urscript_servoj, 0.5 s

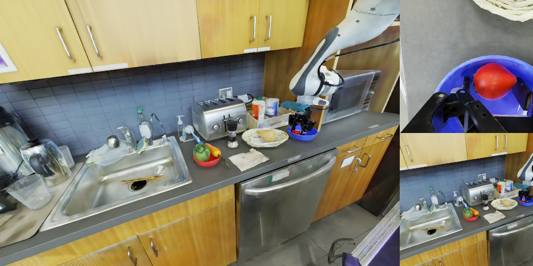R joints -31 29 4 -123 10 148 65, 497 -228 29, 0 15 -99, 98 -21 -3, 56. Camera 77 559 451, 82 -38 -43, -46 -88 -12
servoj([-0.5458, 0.4976, 0.0778, -2.1524, 0.1730, 2.5876, 1.1403])
rq_move(89)

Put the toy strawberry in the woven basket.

servoj([-0.5458, 0.4976, 0.0779, -2.1547, 0.1733, 2.5906, 1.1398])
rq_move(206)
